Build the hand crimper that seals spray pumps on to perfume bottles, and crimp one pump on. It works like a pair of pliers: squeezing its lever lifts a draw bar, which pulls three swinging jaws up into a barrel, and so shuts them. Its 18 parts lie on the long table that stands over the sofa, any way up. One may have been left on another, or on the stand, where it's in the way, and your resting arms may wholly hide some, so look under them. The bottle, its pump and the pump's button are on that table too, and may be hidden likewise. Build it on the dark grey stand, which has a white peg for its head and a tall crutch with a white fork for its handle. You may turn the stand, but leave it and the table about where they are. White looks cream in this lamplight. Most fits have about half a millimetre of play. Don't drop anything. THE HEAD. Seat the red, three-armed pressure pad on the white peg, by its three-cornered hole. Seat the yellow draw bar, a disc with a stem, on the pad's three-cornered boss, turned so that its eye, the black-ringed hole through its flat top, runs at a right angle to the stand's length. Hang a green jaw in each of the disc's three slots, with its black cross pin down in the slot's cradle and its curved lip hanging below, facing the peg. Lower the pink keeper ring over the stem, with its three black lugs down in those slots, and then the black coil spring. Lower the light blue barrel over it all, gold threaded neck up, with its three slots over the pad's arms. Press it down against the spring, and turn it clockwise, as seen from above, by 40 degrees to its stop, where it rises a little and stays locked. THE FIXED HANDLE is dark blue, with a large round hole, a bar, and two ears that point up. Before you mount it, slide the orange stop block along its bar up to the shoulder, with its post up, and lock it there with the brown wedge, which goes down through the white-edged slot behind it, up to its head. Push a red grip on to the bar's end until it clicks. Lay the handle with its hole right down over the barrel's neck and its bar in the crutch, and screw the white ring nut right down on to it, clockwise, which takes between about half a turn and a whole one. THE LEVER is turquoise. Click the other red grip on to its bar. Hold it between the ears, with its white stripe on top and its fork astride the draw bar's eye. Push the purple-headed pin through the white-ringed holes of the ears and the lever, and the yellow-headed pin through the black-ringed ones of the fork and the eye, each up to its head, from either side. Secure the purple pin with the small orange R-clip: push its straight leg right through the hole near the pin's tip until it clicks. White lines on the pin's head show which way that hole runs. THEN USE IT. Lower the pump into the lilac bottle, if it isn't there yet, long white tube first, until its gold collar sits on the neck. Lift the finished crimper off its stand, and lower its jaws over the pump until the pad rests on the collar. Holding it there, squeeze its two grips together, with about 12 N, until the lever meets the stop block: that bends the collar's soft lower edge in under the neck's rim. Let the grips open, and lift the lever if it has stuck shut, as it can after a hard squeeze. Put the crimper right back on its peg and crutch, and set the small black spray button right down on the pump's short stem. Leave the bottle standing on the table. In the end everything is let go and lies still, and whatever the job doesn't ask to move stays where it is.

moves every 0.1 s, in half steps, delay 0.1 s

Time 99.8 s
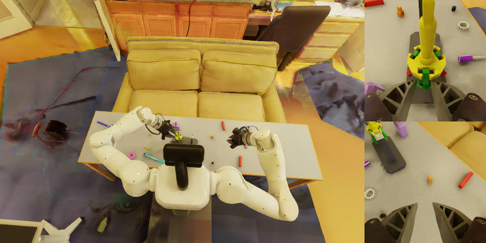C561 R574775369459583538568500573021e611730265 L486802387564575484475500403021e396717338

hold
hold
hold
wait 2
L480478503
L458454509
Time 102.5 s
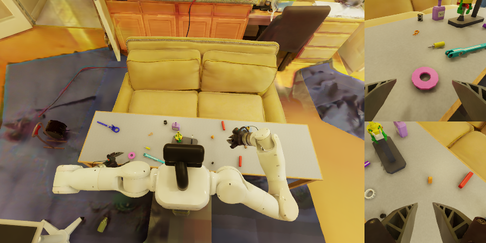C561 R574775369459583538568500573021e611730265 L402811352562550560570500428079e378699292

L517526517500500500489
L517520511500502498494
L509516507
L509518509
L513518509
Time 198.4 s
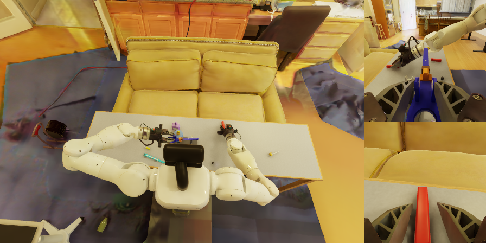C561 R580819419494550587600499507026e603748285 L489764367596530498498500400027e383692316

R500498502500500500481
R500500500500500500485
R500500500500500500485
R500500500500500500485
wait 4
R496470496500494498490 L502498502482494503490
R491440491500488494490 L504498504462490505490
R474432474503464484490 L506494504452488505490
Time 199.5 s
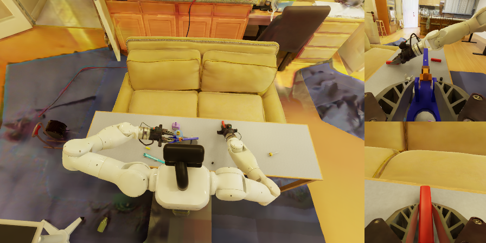C561 R579815419492551586599498510015e605745285 L489764367595530498502489401027e383692316

R457442455502444474490 L504498506448486507490
R458450447504438470490 L504496506452486507490
R454448447508438473490 L504498504456486509490
R456452445512440475490 L502498502476494506490
R456452445516438475490
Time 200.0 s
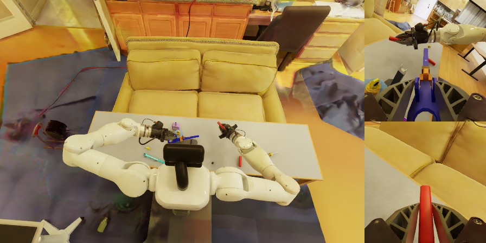C561 R569799407461550577579475556015e616723283 L490763369594535496515450415027e385688319

R458452447520440477490
R458450449525442480490
R458452447529442484490
R462452448533444486490
R464454448535446488490
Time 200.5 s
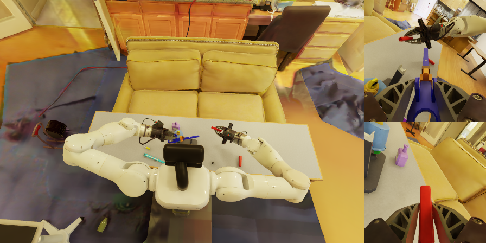C561 R556785393431543558532446578015e619708284 L491763369594535496515449415027e385687320

R463452450538448491490
R465448454544450495490
R463446456546452499490
R459458463538464501490
R456464473530474502490
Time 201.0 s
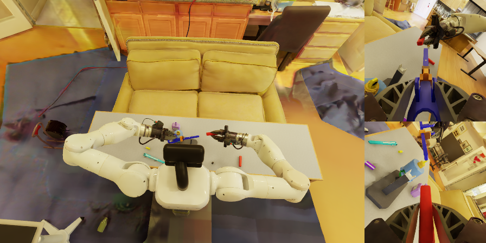C561 R545772378410529533493417555015e619710284 L491763369594535496515449415027e385687320

R446480478514484503490e495528492
R443492488504496502490e495522492
R465498492
R488498495
hold
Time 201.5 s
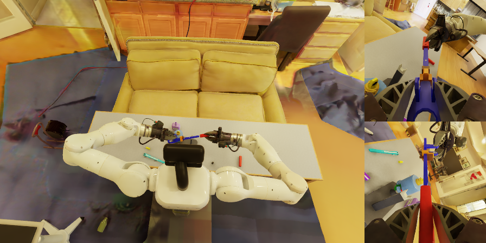C561 R535769375408526528490413549015e619714283 L491763369594535496515449415027e385687320

hold
R494500498
R490500497500502498490
R490500497
R490500495
R488500497
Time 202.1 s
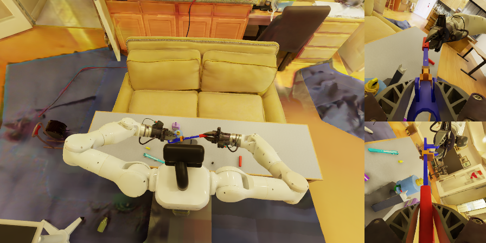C561 R533769375408527529490413549015e619712283 L491763369594535496515449415027e385687320

R488500497
R488502497
R486500497
R486500497
R486500495
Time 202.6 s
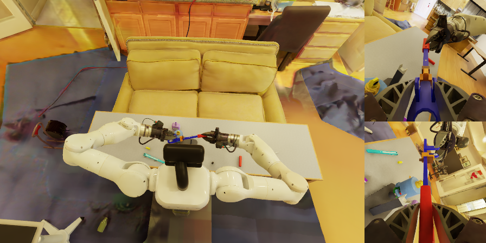C561 R530769374408527529490413549015e619713283 L490763369593535496515449415027e385687320

R486500495
R488502497
R488502497
R486500497
R488500495
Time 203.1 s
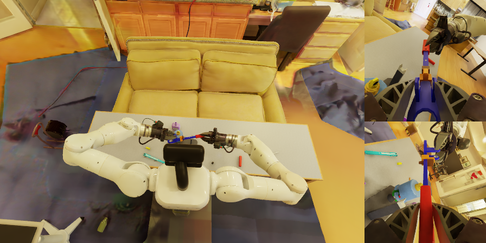C561 R527769374408527529490413549015e619714283 L490763369593535496515449415027e385687320

R486500495
R482500493
R481498491
R481498491 L502498498
R500500500500500500490 L504498498
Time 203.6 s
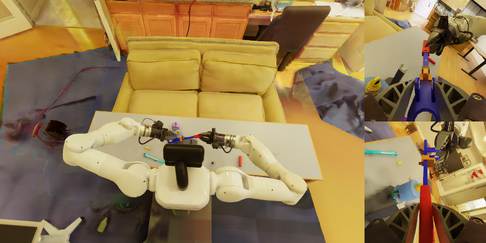C561 R526770374409528530490413549015e619715283 L490764369593536496516449415027e385687320

R500500500 L504496496
L504496496
L504496498
R494500496 L504496496
R492500495500502500490 L504496496
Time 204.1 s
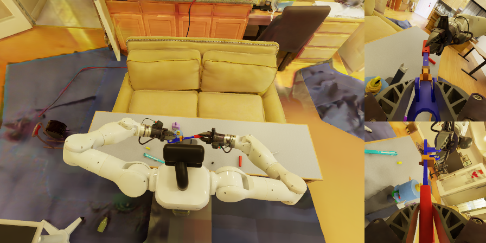C561 R525770374409528530490413549015e618715283 L490764369593536496516449415027e385687320

R492500495 L504496496
R492498495 L504496496
R494496494 L504494496
R494496494 L504494496
R494498494 L504494496
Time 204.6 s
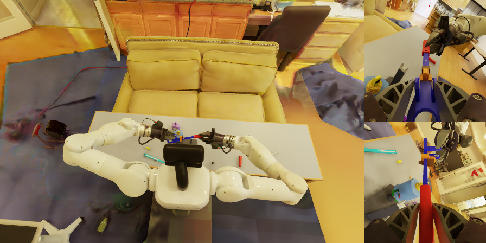C561 R525770374410528532490413549015e619714283 L490764369593536496516449415027e385687320

R494498494 L504496496
R494498494 L504496496
R494498494 L504496498
R492498495 L504496498
R492498495 L504494498
R492496495 L504494496
R492496495 L504496496
R494498494 L504496496
R493498492 L504494496
R491496493 L504494496
R492496495 L504496496
R494496494 L504496498
R494496494 L504494498
R493496492500498504490 L504494498
R493496492 L504496498
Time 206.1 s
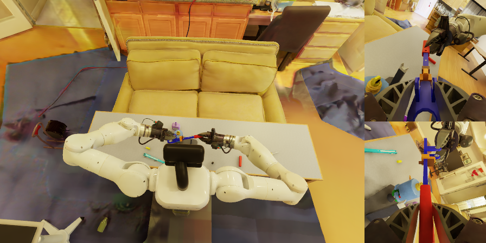C561 R525770374409528532490413549015e619714283 L490764369593536496516449415027e385687320

R494498494 L504496498
hold
hold
hold
R496502498
R490502497
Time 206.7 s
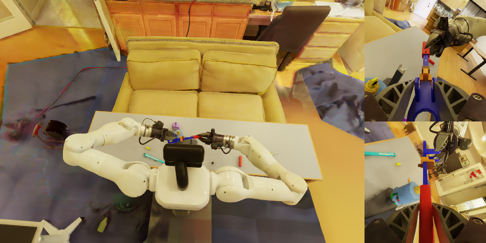C561 R524769373409526531491413549015e619714283 L491763368593535496515449415027e385687320

R488502497
R488502497
R488500497
R490500497
R488500497
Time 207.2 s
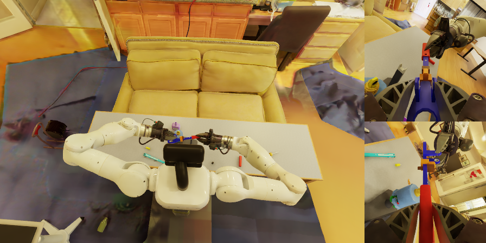C561 R521769373409527531491413549015e618716282 L491763368593535496515449415027e385687320

R486500497
R488500497
R490500497
R488502497
R488502497
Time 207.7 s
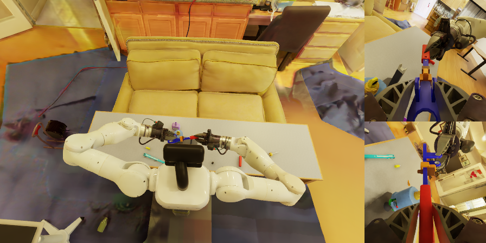C561 R518769372409527531491413549015e618718282 L491763368593535496515449415027e385687320

R488500497
R488500497
R488500497
R492500497
R496500496
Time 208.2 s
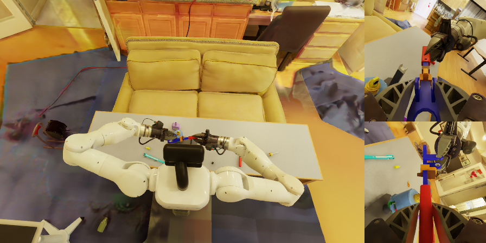C561 R516770372409527532491413549015e617720282 L490763369593536496516449415027e385687320

R496500496
R496500496
R496500496
R500500500
hold
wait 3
